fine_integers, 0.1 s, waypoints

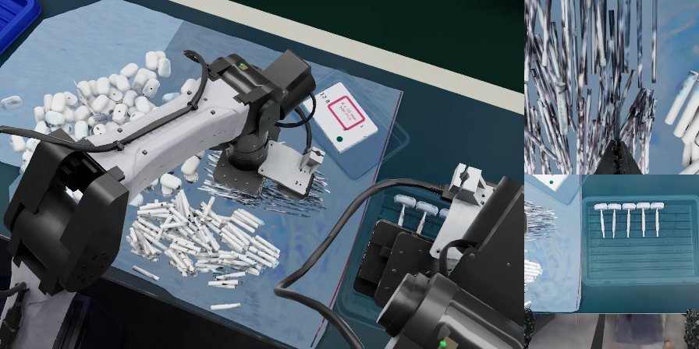R 273 -228 312, 48 -1 -88, -1 -100 1, 94. L 403 25 41, 0 1 -100, -100 -4 0, 2. Camera 66 -131 890, 38 15 -91, 37 -93 0
27297,-22780,31173,30333,-188,7732,9392,40345,2466,4121,-22605,21731,44,191

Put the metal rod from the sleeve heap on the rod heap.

27295,-22766,31195,30337,-204,7744,9400,40283,2783,2670,-22581,21875,300,0
